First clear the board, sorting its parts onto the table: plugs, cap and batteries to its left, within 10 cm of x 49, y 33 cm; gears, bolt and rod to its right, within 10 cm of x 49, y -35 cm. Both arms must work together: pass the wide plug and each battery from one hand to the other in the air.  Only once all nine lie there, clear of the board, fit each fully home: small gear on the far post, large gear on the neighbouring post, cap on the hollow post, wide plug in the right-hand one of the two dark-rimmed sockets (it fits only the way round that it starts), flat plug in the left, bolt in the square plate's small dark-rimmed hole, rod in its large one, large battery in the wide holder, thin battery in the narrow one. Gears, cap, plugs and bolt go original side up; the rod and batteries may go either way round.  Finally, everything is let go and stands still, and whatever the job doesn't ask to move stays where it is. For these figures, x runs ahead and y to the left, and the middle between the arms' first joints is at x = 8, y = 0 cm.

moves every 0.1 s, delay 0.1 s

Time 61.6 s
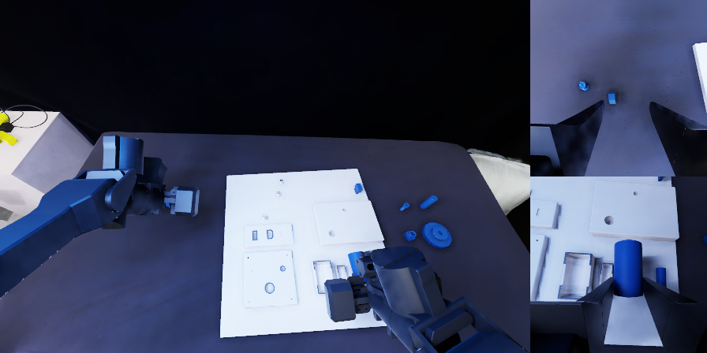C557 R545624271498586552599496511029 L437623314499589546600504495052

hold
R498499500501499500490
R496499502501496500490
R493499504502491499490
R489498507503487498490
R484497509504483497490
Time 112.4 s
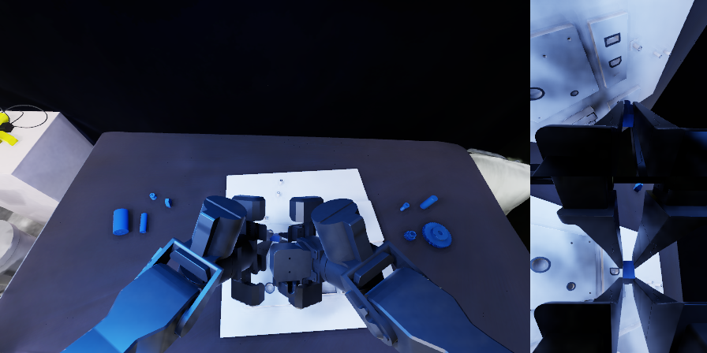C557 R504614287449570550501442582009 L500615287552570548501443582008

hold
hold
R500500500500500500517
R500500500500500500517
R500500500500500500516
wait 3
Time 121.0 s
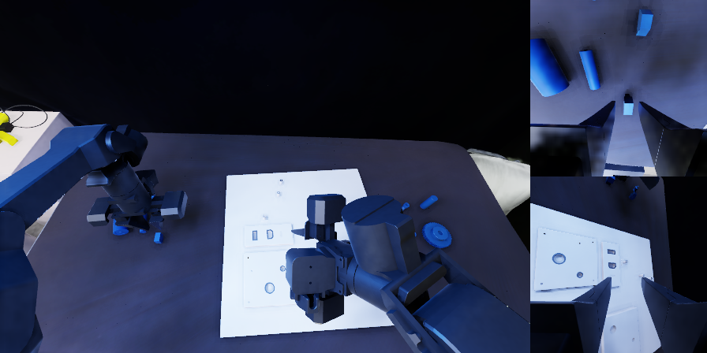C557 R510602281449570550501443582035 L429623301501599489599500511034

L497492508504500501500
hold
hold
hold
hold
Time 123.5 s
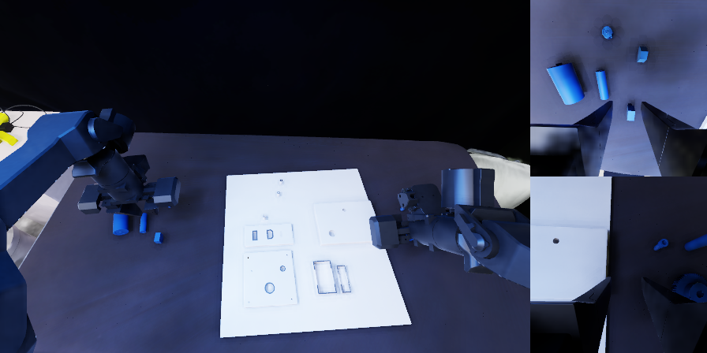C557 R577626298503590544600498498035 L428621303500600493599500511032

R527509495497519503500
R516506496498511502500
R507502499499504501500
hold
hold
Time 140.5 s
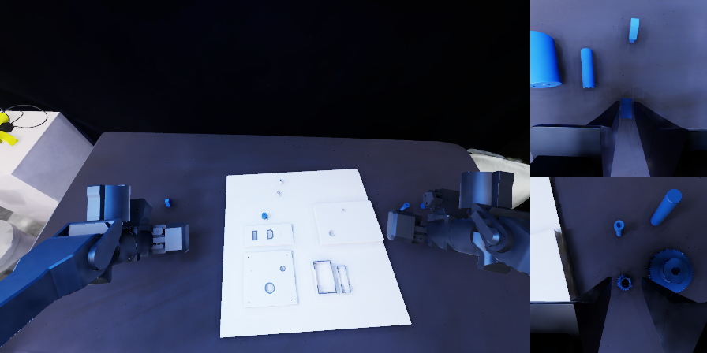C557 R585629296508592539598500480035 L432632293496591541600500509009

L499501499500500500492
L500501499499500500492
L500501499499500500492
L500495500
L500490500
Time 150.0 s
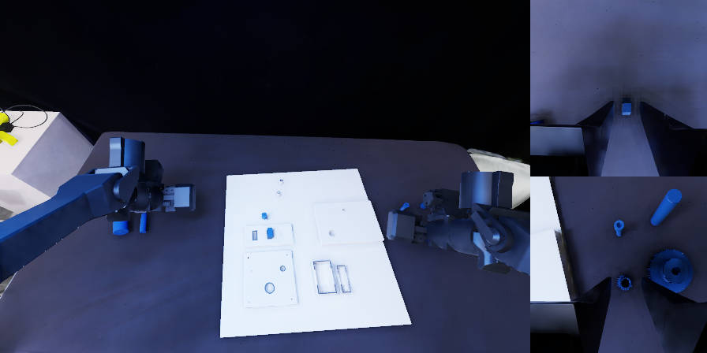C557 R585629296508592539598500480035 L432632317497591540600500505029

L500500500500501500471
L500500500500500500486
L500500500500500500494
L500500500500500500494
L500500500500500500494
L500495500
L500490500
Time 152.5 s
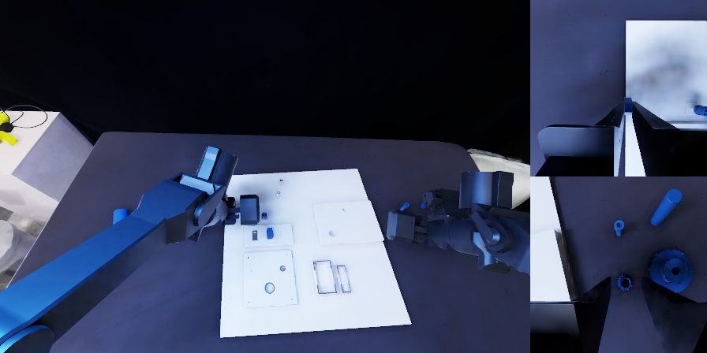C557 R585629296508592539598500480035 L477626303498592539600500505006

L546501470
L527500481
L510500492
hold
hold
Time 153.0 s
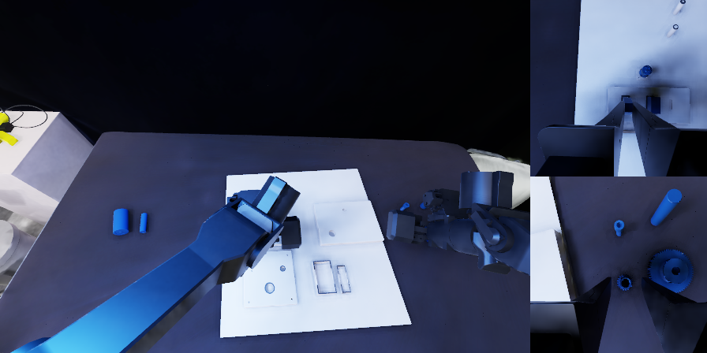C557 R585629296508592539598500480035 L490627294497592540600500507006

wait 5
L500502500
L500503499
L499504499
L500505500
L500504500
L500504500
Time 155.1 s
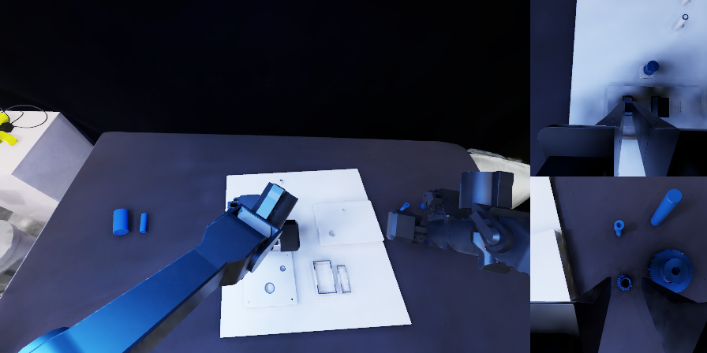C557 R585629296508592539598500480035 L490631294497591541600500507006

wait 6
L499500500500500500514
L500498500500500500512
L500498500500500500511
hold
L500490501
L501481500
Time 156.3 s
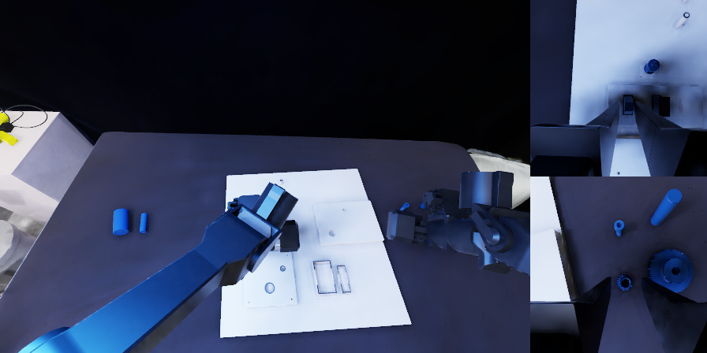C557 R585629296508592539598500480035 L489630294497592540600501507017

L489475502500500499516
L476475503498499499516
L481484503498499500507
L495493501
L502499500
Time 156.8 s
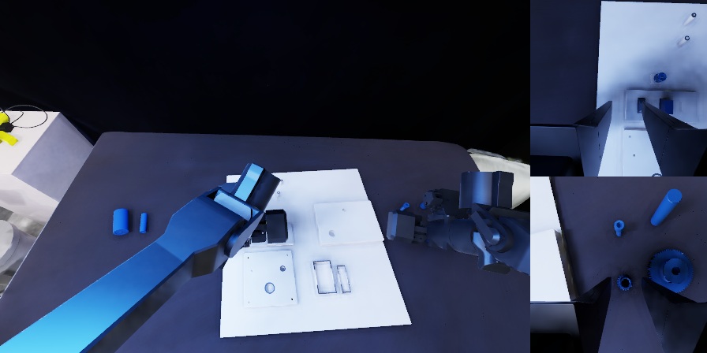C557 R585629296508592539598500480035 L484622295497592538600500507033

hold
hold
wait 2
L495500503
L482501509498499501500
L463504515496497502500
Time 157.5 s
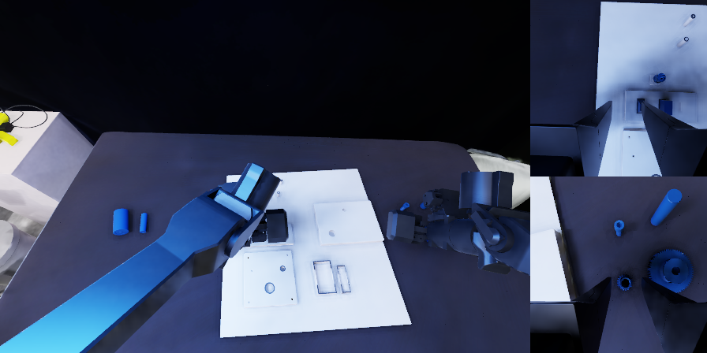C557 R585629296508592539598500480035 L481622296496593538600500508033

L446506520494496502500
L432507520493495501500
L423507517492495500500
L419507511492495499500
L420507505492496498500
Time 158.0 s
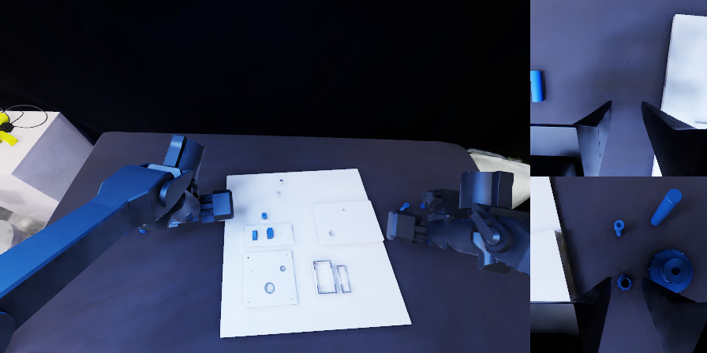C557 R585629296508592539598500480035 L447625305493597525599503517033

L425506499494496498500
L436505494495497498500
L451504493497497497500
L471501495498498498500
L489500498
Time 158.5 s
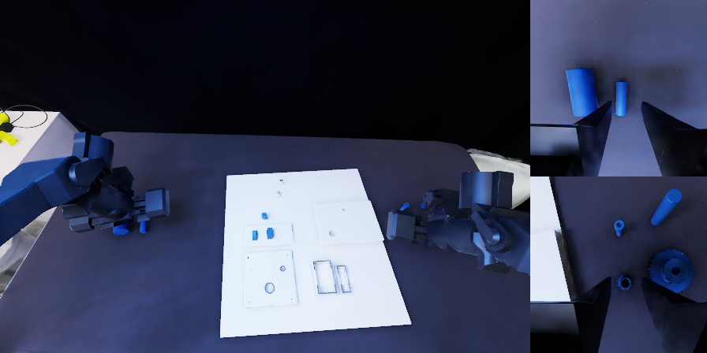C557 R585629296508592539598500480035 L418628302496598517598501522033

hold
hold
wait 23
R499503499
R499505500
R499508500
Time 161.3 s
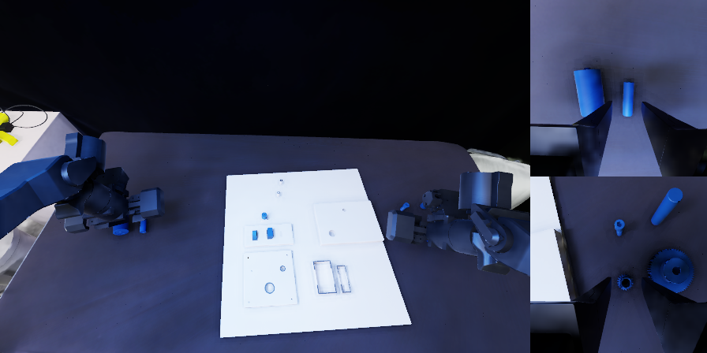C557 R584630296508592539598500480035 L418627302496598517598501522033

R500509500
R501506499
R501504500
R500501500501500500465
R500501500500500500465
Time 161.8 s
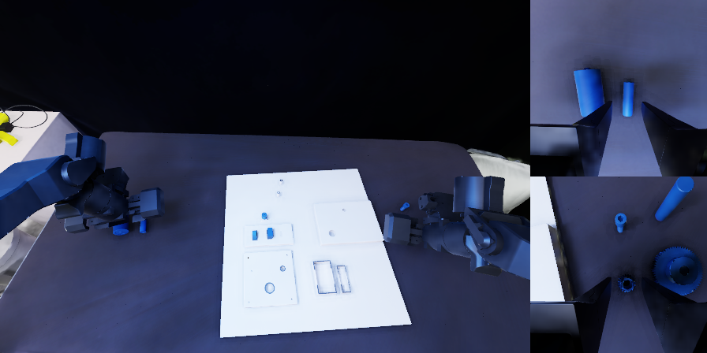C557 R584632296508591540598500480020 L418627302496598517598501522033

R500500500500500500481
R500500500500501500488
R500500499500501500488
R501500499500500500488
R500495500
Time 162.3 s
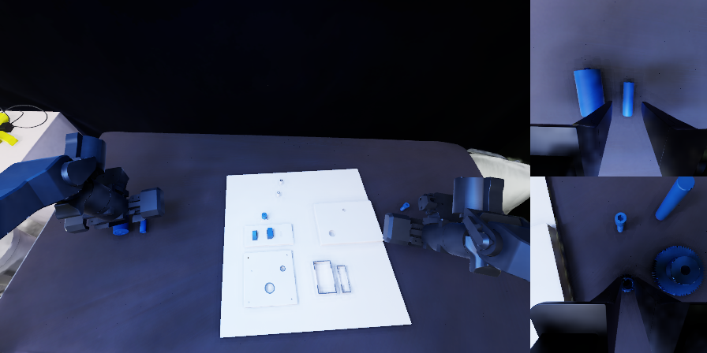C557 R584632296508591540598500480012 L418627302496598517598501522033

R499490500
R489482505500498500490
R478477510500495500490
R484484508500496500490
R496495502
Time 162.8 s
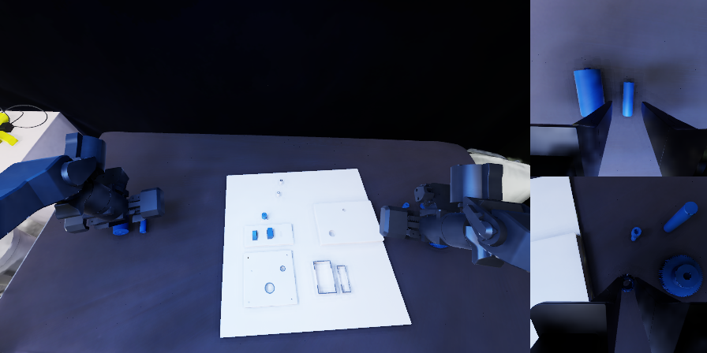C557 R578625299505591540599501485012 L418627302496598517598501522033

hold
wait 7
R498499502
R493498508500498500490
R486495518501495500490
R478493526500493500490
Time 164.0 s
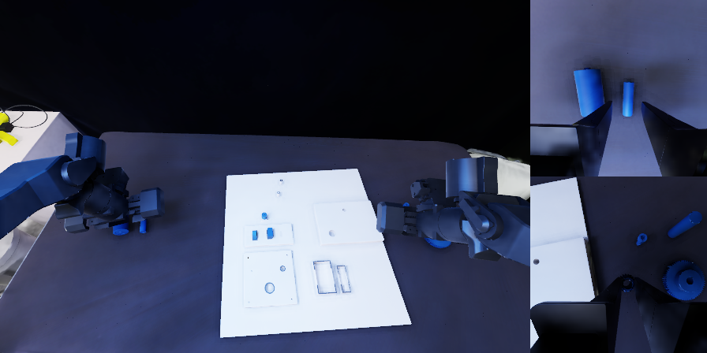C557 R576624302505591540599500487012 L418627302496598517598501522033

R470492532500491500490
R462492535500490500490
R455492537501488500490
R448493537501487500490
R443495535500487500490
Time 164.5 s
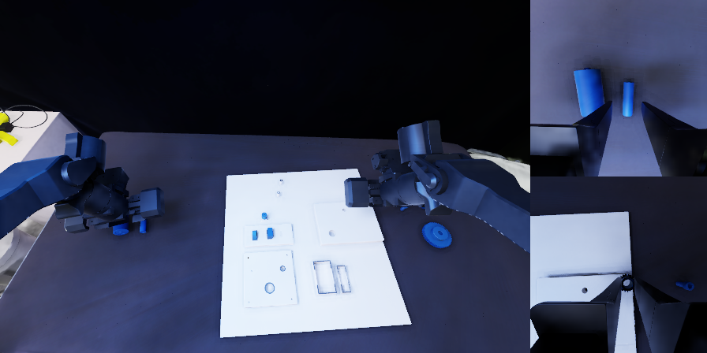C557 R557621319498591541600500506012 L418627302496598517598501522033

R438497531500487500490
R436499526500487500490
R436501520500487500490
R437502514500487500490
R442503509500488500490
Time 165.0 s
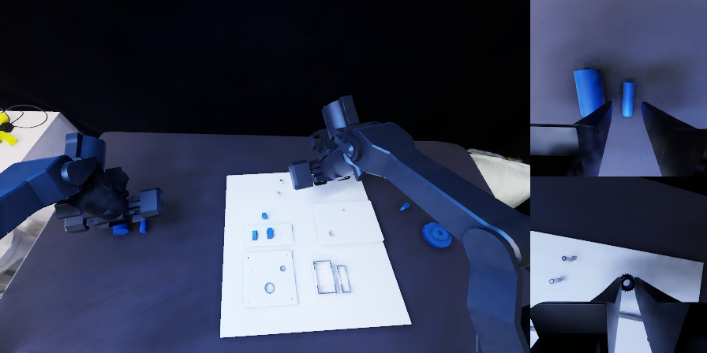C557 R525622332489592538596500529012 L418627302496598517598501522033

R449504505500490500490
R458504502500492501490
R469503500501494501490
R482502500500497500490
R493500500
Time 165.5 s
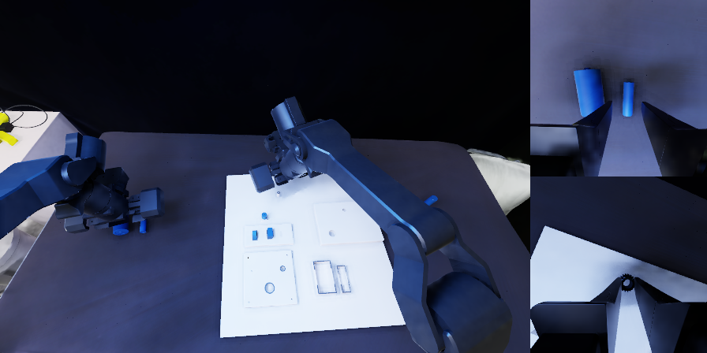C557 R506624333483591537591501541012 L418627302496598517598501522033

hold
hold
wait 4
R501501500
R502502500
R502502501
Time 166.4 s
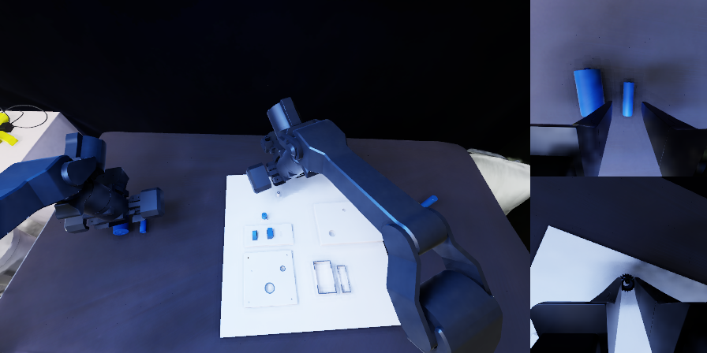C557 R506625332483592536591501541012 L418627302496598517598501522033

R501502501
R501504500
R501504500
R500504500
R500504500
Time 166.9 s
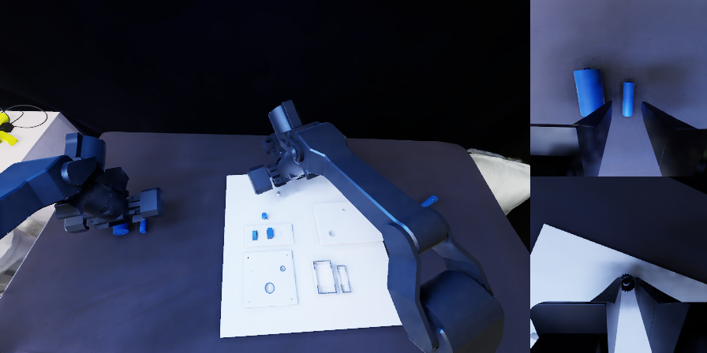C557 R506626332483592536591501541012 L418627302496598517598501522033

R500505500
R500504500
R500504501
R500505501
R500506500
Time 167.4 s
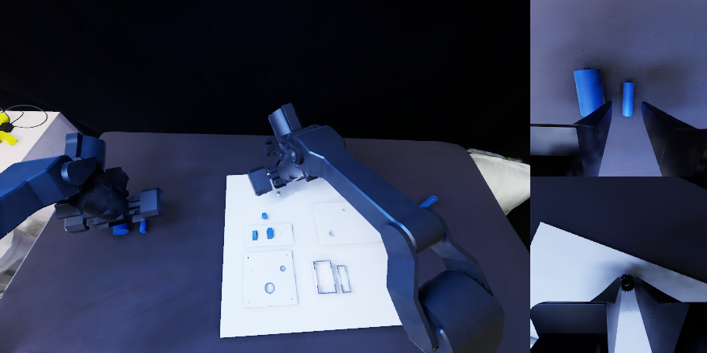C557 R506628333483592536591501541012 L418627302496598517598501522033

R501505500
R500504501
R500505501
R501505501
R500505500
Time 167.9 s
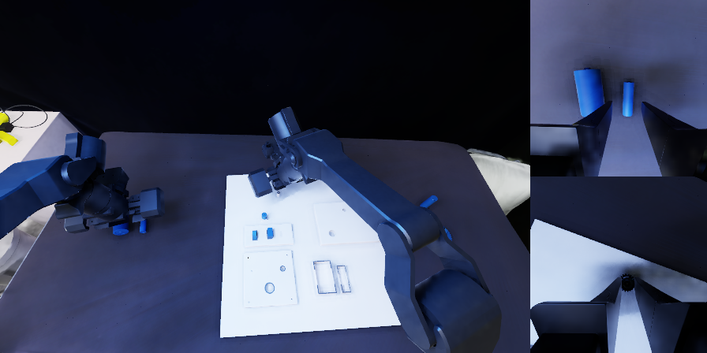C557 R506630333483592536591501541012 L418627302496598517598501522033

R500505500
R501503500
R501502500
R501503500
R500502500
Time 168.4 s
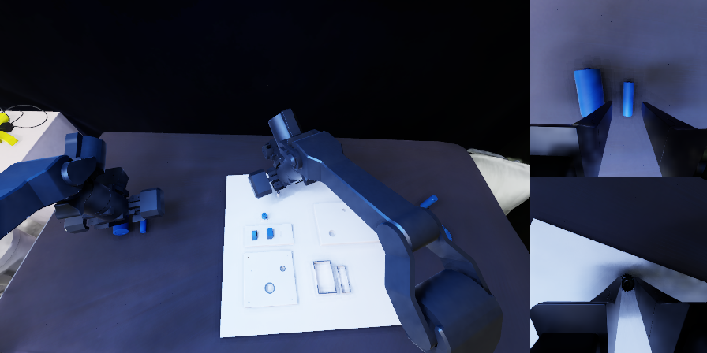C557 R506631333483591537591501541012 L418627302496598517598501522033

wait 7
R500500500500500500514
R500498500500500500513
R500498500500500500512
R500497500
R499491500
R500485500
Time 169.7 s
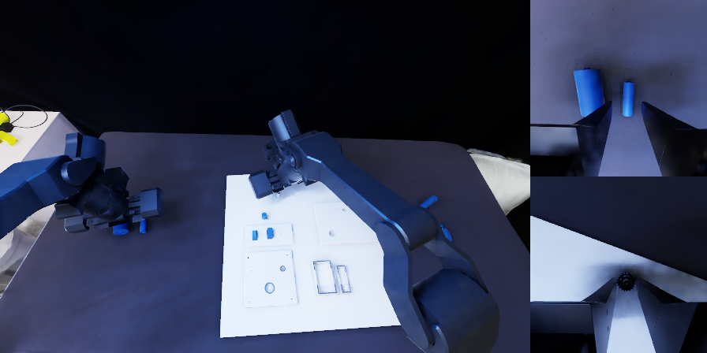C557 R506631333484592536591500541023 L418627302496598517598501522033

R512478497501503500528
R523474492501505500528
R517482494501504501515
R506492499
R499498500
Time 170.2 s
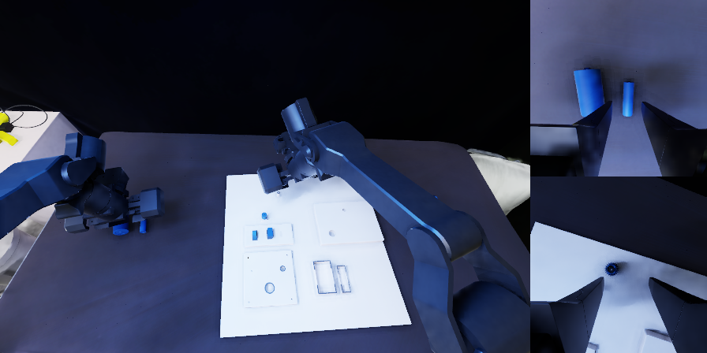C557 R512623331485592537593500537052 L418627302496598517598501522033

hold
R501498500
R500497500
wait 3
R506499501500501500500
R521500503500504500500
R543501504500508500500
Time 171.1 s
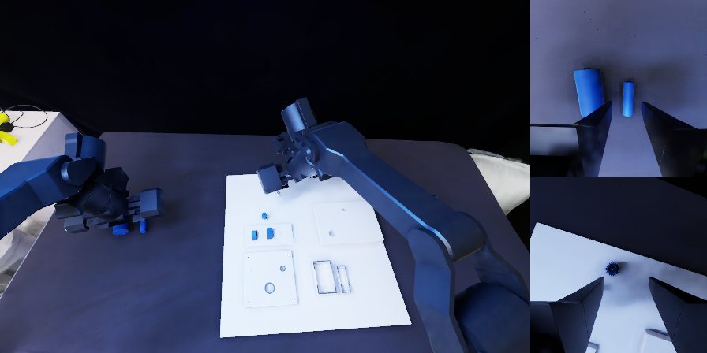C557 R515623331486591538594500535052 L418627302496598517598501522033

R563500503500512500500
R577501497500516500500
R588502490500518500500
R593504481499519500500
R593505472499520500500
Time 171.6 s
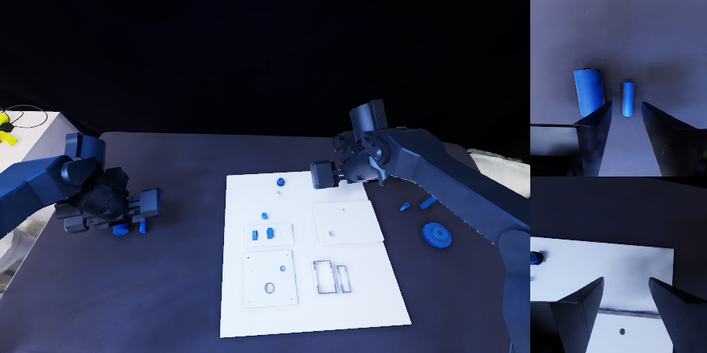C557 R554623328497591540600501507052 L418627302496598517598501522033

R589507462500521500500
R581509456500520500500
R570510453500519500500
R557509453500516500500
R544508458500514500500
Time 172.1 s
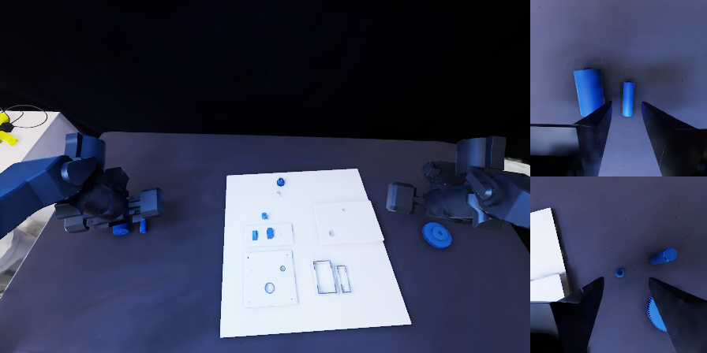C557 R593626306510591539596501473052 L418627302496598517598501522033

R531507467500510500500
R517504480500506500500
R506502492
hold
hold
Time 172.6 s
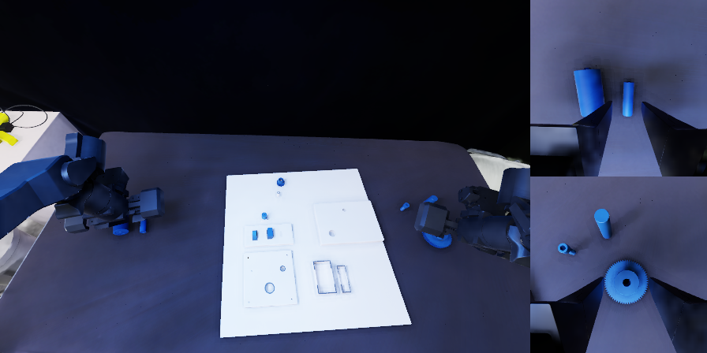C557 R601628297514591538593501464052 L418627302496598517598501522033

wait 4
R501504500
R502509499
R501512499
R501511500
R500507501
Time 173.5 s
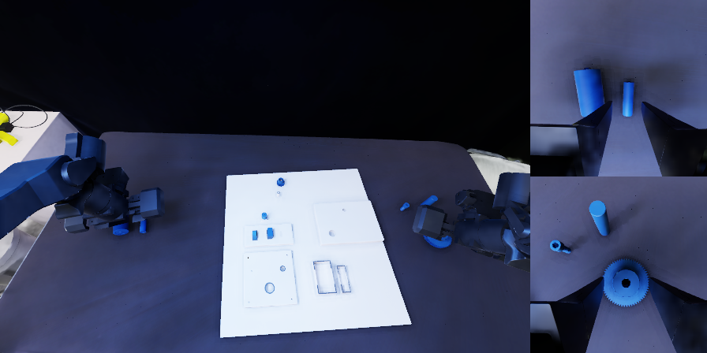C557 R602632297514591538593501464052 L418627302496598517598501522033

R500504500
R500501500500500500460
R500500500500500500460
R500500500500500500464
R500500500500500500471
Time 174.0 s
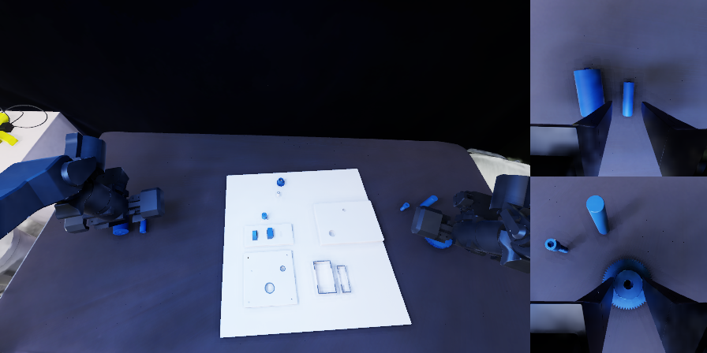C557 R602632297514591538593501464029 L418627302496598517598501522033

R500500500500500500472
R500500500500500500472
R499495500
R499490500
R482477505500496500490
R465467509500491500490
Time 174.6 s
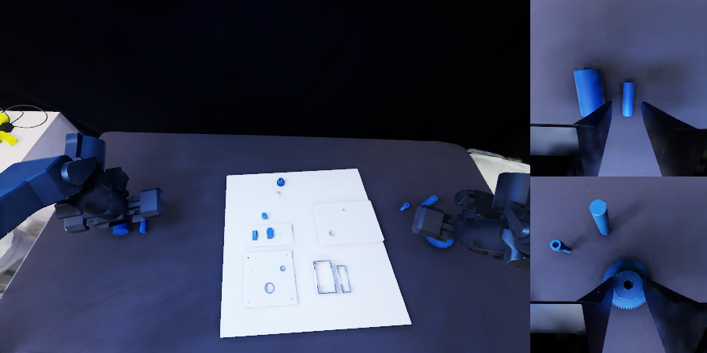C557 R600628297514591538594500466029 L418627302496598517598501522033

R473477507500493500490
R492492502
hold
hold
hold
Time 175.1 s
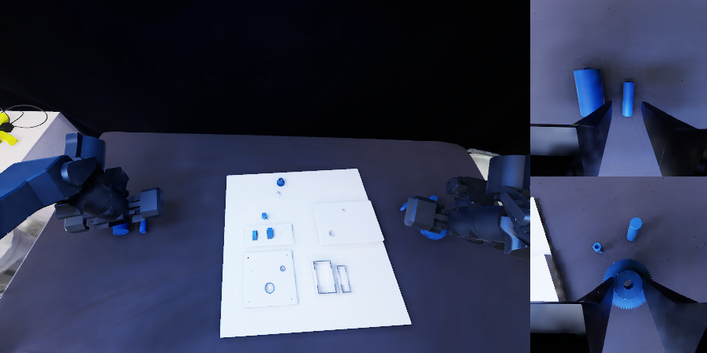C557 R593622299511592539596501472029 L418627302496598517598501522033

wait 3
R495499505501499500490
R481498516500494500490
R459496532500487499490
R438494542500481499490
R418495546500477500490
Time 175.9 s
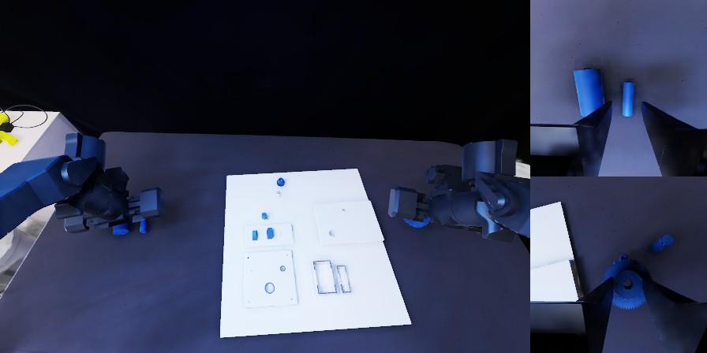C557 R578621310505591540599500487029 L418627302496598517598501522033

R401497542500475500490
R389500534500474500490
R384501521500474500490
R389503508500476500490
R403505498500479500490
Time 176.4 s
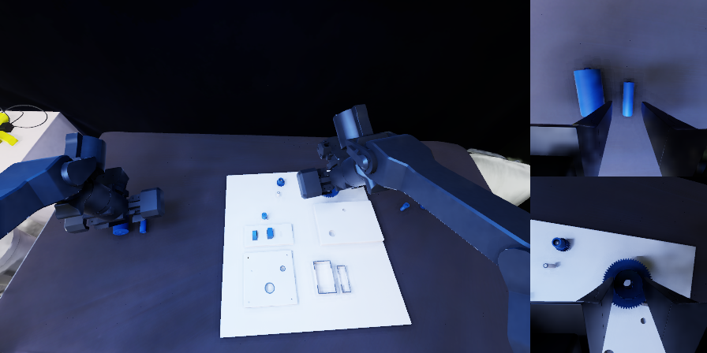C557 R524622325488591538595500531029 L418627302496598517598501522033

R425505493500484500490
R454503493500490500490
R482501497500497500490
R498501500
hold
